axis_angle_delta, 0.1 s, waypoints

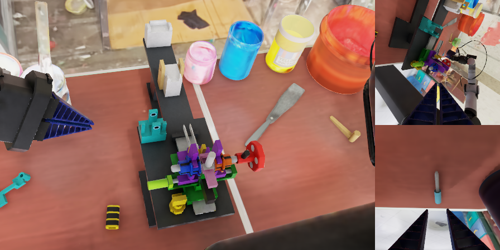R 231 -542 55, -26 -1 -96, 7 -100 -1, 35. L 373 197 341, 2 -82 -57, 44 -50 74, 7. Camera 38 198 856, 49 -26 -83, -28 -95 14

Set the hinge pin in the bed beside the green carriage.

right position: -0.1 -0.2 -0.7; rotation: 0.08 0.08 0.99 0.2; gripper: 3.6
left position: 0.0 0.0 0.1; gripper: 0.6
